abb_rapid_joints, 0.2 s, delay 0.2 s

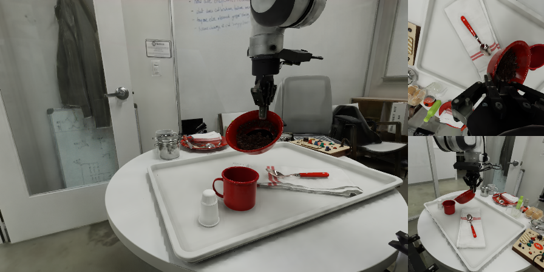R joints 17 11 -12 -124 -1 136 -14, 566 44 209, 3 -5 -100, -35 93 -6, 7. Camera 124 483 300, 86 -45 -25, -47 -88 -3
MoveAbsJ [16.7,11.0,-11.6,-123.5,-1.0,135.6,-14.2], vmax, fine, tool0;
g_MoveTo 6.7;

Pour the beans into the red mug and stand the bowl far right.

MoveAbsJ [19.5,6.2,-12.0,-127.2,-8.1,134.6,-9.2], vmax, fine, tool0;
g_MoveTo 0.0;
